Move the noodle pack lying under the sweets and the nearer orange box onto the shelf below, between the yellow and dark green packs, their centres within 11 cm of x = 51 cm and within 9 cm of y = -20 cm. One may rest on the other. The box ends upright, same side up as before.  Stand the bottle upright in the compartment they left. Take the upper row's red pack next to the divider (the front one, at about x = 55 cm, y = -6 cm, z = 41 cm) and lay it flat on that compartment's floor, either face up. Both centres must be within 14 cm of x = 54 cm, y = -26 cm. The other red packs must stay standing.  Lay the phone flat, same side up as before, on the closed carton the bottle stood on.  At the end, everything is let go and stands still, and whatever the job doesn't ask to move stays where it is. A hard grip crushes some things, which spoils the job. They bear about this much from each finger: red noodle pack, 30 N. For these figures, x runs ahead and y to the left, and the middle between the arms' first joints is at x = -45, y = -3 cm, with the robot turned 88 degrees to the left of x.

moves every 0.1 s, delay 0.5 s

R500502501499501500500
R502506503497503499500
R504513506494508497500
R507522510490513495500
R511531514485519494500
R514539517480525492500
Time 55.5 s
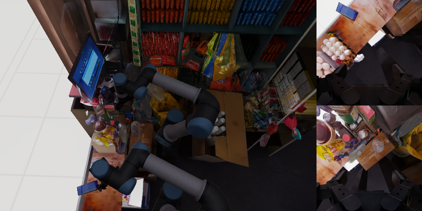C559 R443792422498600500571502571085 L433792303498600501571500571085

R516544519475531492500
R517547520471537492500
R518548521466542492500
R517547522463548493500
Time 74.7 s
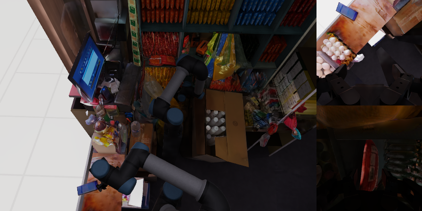C559 R567943574518552583511415551047 L433792303498600501571500571085

R502481488501500500534
R502481489501500500534
R502484492501500499522
R503488496501500499507
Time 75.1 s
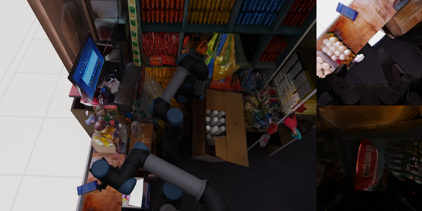C559 R566942571518552583511415551051 L433792303498600501571500571085

R503491498
R503493500
R503495501
R503495502
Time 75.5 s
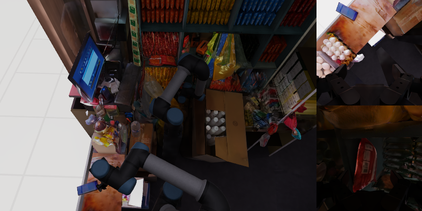C559 R566939568518552583512415551078 L433792303498600501571500571085

R503496502
R502497502
R501498501
hold
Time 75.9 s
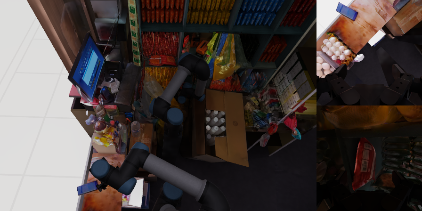C559 R566938566518552583511415551085 L433792303498600501571500571085

hold
hold
hold
R500499500500501501500
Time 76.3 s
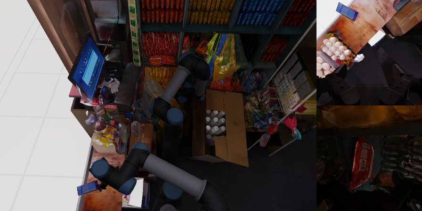C559 R567936567518551584511414550085 L433792303498600501571500571085

R502494501500502502500
R504486502502505505500
R506476504503507508500
R508465505505510511500
R510454506507513515500
R512444506509516518500
R513435506510518521500
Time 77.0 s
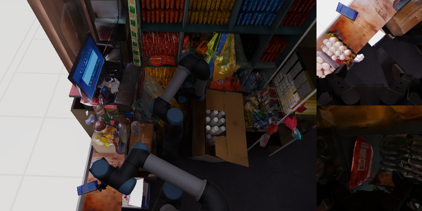C559 R567936567518551584512414550085 L433792303498600501571500571085

R513427504512520523500
R512421502514521525500
R511416500516523527500
R510413497517523529500
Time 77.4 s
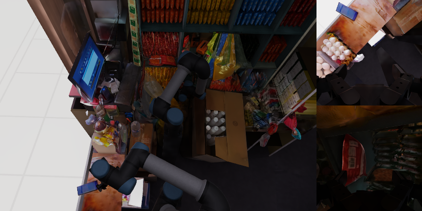C559 R569928568521550584522414545085 L433792303498600501571500571085

R508410494519524531500
R506409490520523532500
R504410487521523532500
R501412483522522532500
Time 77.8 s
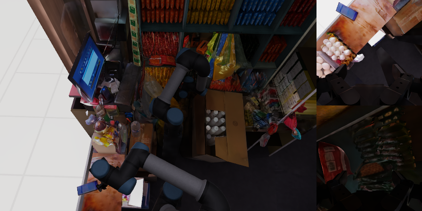C559 R572913569525546585542415534085 L433792303498600501571500571085

R499415480522521532500
R497418478523520532500
R496423476523519531500
R494428475523518530500
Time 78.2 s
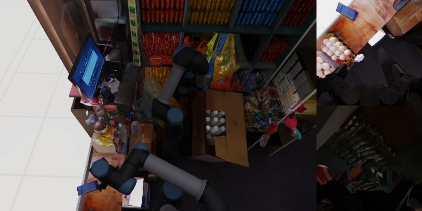C559 R575889568532539586568427507085 L433792303498600501571500571085

R493435474522516528500
R493441474521514526500
R492449476519512524500
R493456478517511521500
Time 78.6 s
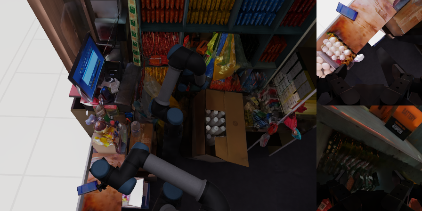C559 R576868564539532586584449482085 L433792303498600501571500571085

R493464480514509518500
R494472484511507514500
R495481488508505510500
R496488492505503507500
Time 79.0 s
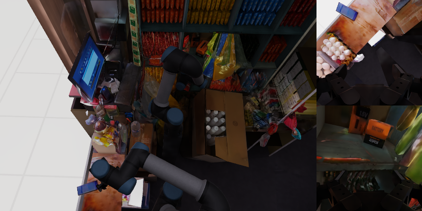C559 R575853559544527586589472464085 L433792303498600501571500571085

R497494496503502504500
R498498498
R498500499
hold
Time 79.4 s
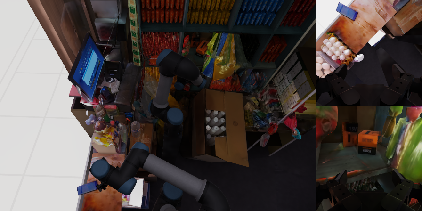C559 R574842553547522585588494453085 L433792303498600501571500571085

hold
hold
hold
hold
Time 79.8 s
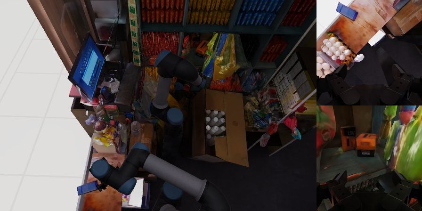C559 R573840552548521585587499451085 L433792303498600501571500571085

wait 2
R504499506
R514498522501500499500
R526497546502501499500
R538498571502503498500
R546500591503504498500
R549504604504505498500
R546507605504505498500
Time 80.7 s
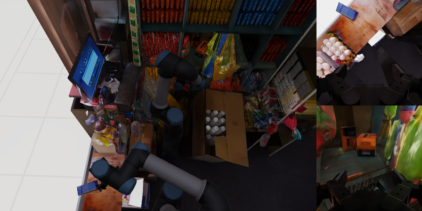C559 R573840552548521585587500451085 L433792303498600501571500571085

R539510596504504498500
R529510575503503499500
R519509550
R511507530
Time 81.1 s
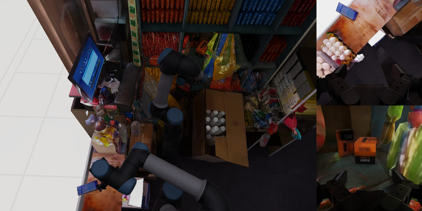C559 R581839566550518585586500449085 L433792303498600501571500571085

R506505516
R503504508
R501503504
R501503502
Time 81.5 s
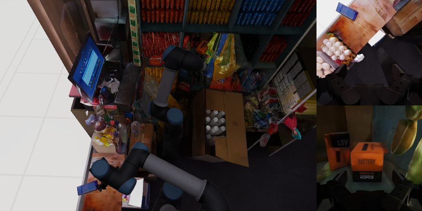C559 R590840587553515583584500446085 L433792303498600501571500571085

R500503501
hold
hold
hold
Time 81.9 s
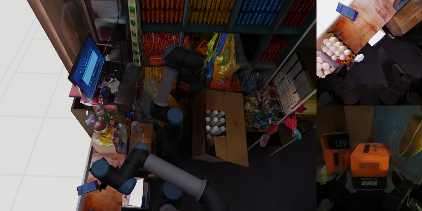C559 R593841595554514583584500446085 L433792303498600501571500571085

hold
hold
hold
R503499503500502500500
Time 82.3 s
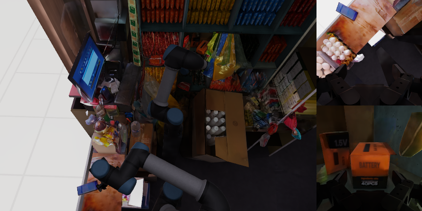C559 R593841595554514583584500445085 L433792303498600501571500571085

R506499506500503500500
R506499506500503500500
R505499505
R503500504
R501500502
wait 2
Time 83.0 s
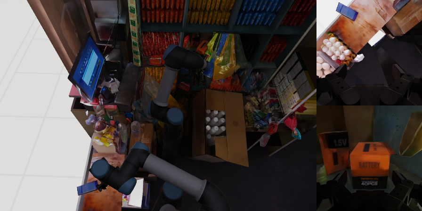C559 R593842595555514583583500445085 L433792303498600501571500571085

R504500505
R507500510
R507500510
R509500513
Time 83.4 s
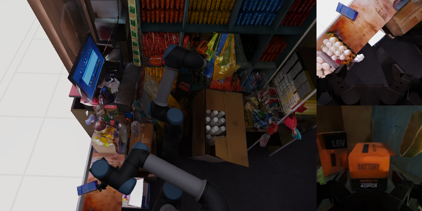C559 R594841597556514582582500443085 L433792303498600501571500571085

R511500514
R509500512
R511500513
R512500514
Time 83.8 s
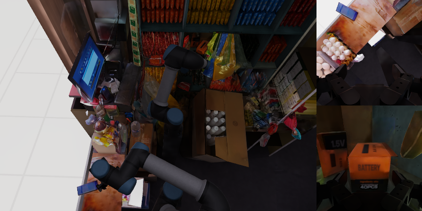C559 R595841598556514581582500443085 L433792303498600501571500571085

R510500511
R511500513
R512500514
R510500511
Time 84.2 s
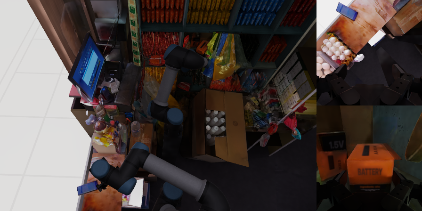C559 R596841601556514581582500443085 L433792303498600501571500571085

R508500508
R506500504
R504500502
R503500501
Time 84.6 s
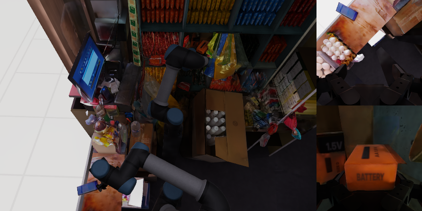C559 R599841604556514582582500443085 L433792303498600501571500571085

R502500499500500499460
R501500498500500499460
R500500497500500499460
R499500496
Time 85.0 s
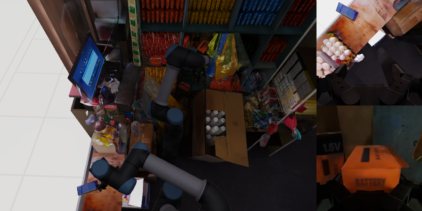C559 R601841607556514581582500443085 L433792303498600501571500571085

R498500495500500500460
R497500495500500500460
R497500494499500500460
R497500494499500500460
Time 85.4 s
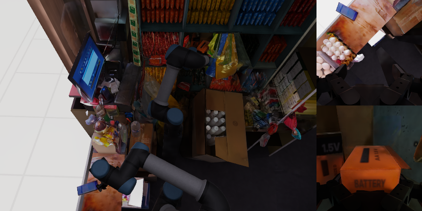C559 R601841607556514582582500443085 L433792303498600501571500571085

R497501495499500500460
R498501496
R495499494500500500490
R493497492501500499490
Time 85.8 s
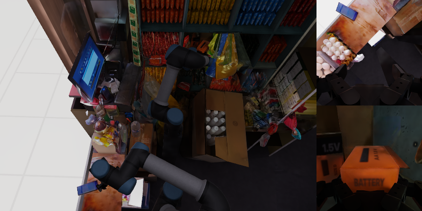C559 R601841606556513582582500443073 L433792303498600501571500571085

R491496491
R490495490502500499490
R489494491503500498490
R490493492503500498490
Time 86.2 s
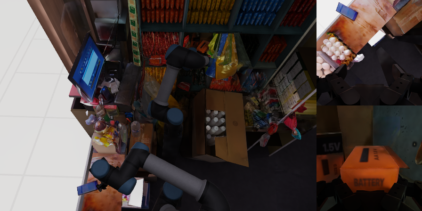C559 R601841606556513582582500443072 L433792303498600501571500571085

R490493493503500498490
R490493494503500498490
R491493494503500498490
R491493495503500498490
